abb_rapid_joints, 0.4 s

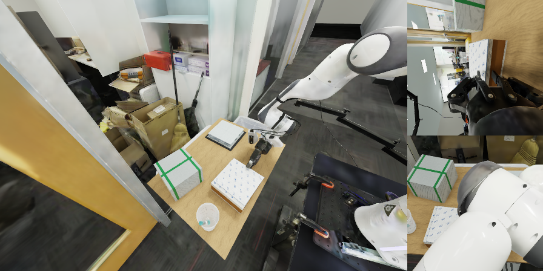R joints -46 59 13 -110 51 112 108, 458 -47 101, 13 93 -34, -5 -34 -94, 40. Camera 389 406 753, 44 -56 -70, -81 -58 -5
MoveAbsJ [-46.2,58.5,12.7,-109.8,50.9,112.0,107.7], vmax, fine, tool0;
g_MoveTo 40.2;

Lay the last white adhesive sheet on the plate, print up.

MoveAbsJ [-46.2,58.2,12.9,-109.9,50.9,111.9,107.9], vmax, fine, tool0;
